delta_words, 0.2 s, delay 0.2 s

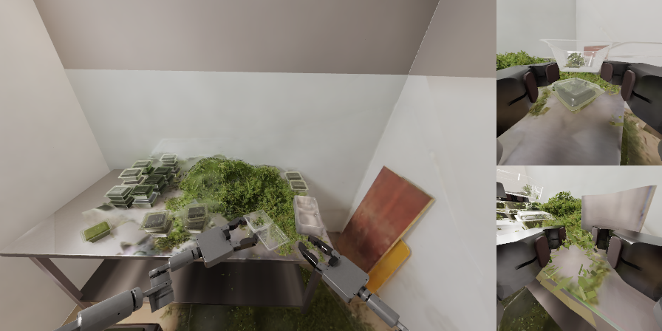R 319 798 587, -54 6 84, 84 2 54, 63. L 40 706 605, 85 5 53, 53 1 -85, 72. Base. Camera 816, 1 49 87, 100 -2 0

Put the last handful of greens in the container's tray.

R left 1 tipright 1 close 7 L tipaway 0 close 17
